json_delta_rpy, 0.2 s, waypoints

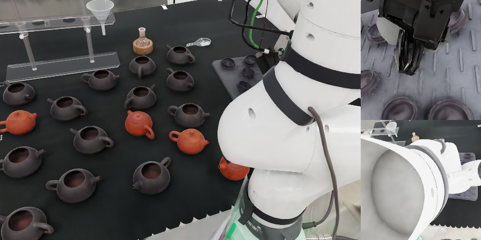R 429 -309 138, 49 -11 -87, -5 -99 9, 54, tips -13 -77 261, -14 2 267, -38 -48 187, -55 -49 184, -73 -50 175. Camera -247 307 724, 66 -27 -70, -35 -94 4

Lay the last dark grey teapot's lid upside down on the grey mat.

{"arm": {"position": {"x": -26.8, "y": -43.4, "z": -10.0}, "rotation": {"roll": 0.9, "pitch": -10.6, "yaw": -4.7}, "grip": 0.36, "thumb": {"thumb_x": 0.1, "thumb_y": -0.4, "thumb_z": 0.0}}}
